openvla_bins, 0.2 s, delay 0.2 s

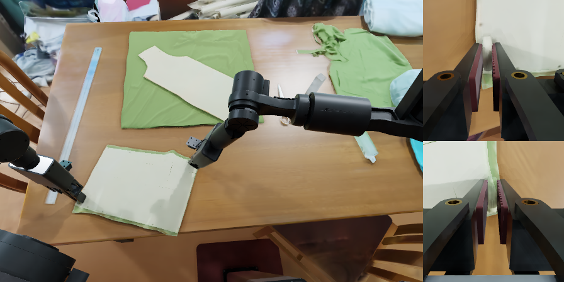R -57 62 786, -33 28 90, 45 -79 41, 8. L -388 165 724, 4 54 84, 97 20 -17, 8. Camera 755, 4 -44 -90

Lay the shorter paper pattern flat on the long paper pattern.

131 124 123 128 128 127 4 130 122 123 128 129 128 5
